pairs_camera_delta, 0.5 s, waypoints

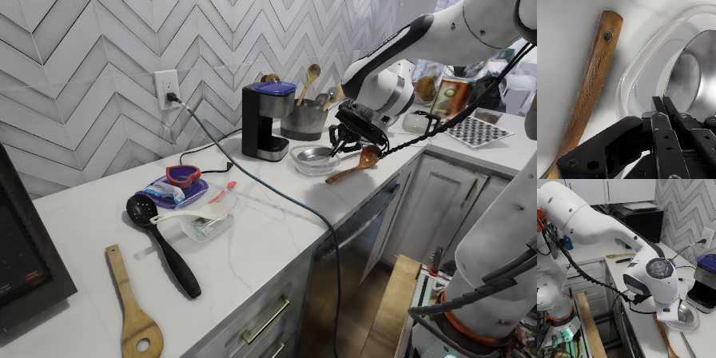R 225 -89 926, -39 67 63, -78 -61 16, 4. Camera 478, 5 -85 -53

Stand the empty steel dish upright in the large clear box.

position x=-7 y=+13 z=+17 rotation rx=+1.1 ry=-0.8 rz=+0.3 grip=-3
